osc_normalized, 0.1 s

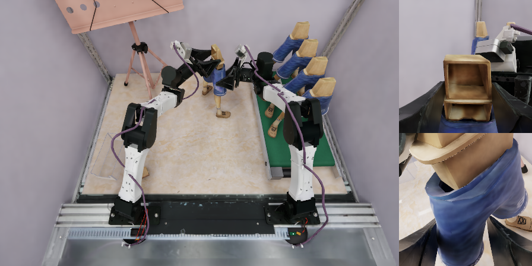R 529 -45 201, 24 97 -3, 93 -24 -28, 59. L 552 -17 306, 39 -80 46, -90 -44 1, 56. Camera -117 19 860, 50 3 -87, 0 -100 -4

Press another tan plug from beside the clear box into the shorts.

[0.000, 0.000, 0.000, 0.000, 0.000, 0.000, 0.61, 0.002, -0.001, -0.041, 0.011, 0.022, 0.004, 0.68]
